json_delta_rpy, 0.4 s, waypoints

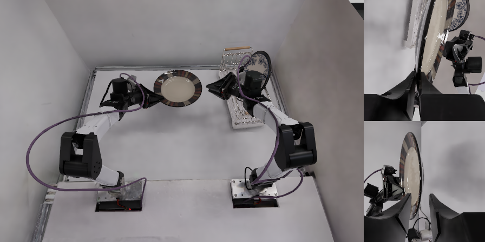R 406 -116 257, 64 71 -28, 1 -37 -93, 28. L 367 116 240, 53 -76 -38, 24 -30 92, 6. Camera -164 30 976, 48 -1 -87, -2 -100 0

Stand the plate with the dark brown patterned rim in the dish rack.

{"right": {"position": {"x": -0.2, "y": 0.0, "z": 0.6}, "rotation": {"roll": 0.0, "pitch": -0.1, "yaw": 0.0}, "grip": 0.33}, "left": {"position": {"x": -0.1, "y": 0.2, "z": -4.1}, "rotation": {"roll": 0.4, "pitch": 0.7, "yaw": 0.5}, "grip": 0.00}}
